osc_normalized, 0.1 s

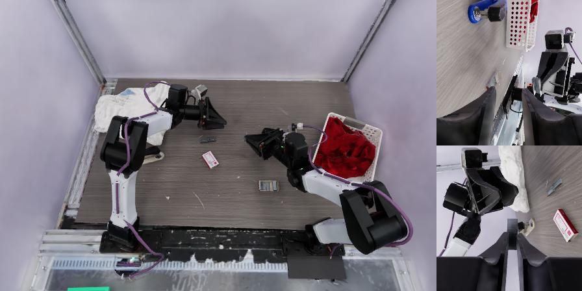R 327 -97 157, 78 56 -29, -22 -19 -96, 11. L 407 2 134, 12 -95 -27, -8 -28 96, 29. Camera -166 -1 948, 50 2 -86, 1 -100 -1

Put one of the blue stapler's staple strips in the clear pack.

[-0.082, -0.047, -0.060, -0.196, 0.032, 0.078, 0.84, 0.024, 0.009, -0.001, 0.073, -0.112, -0.082, 0.34]
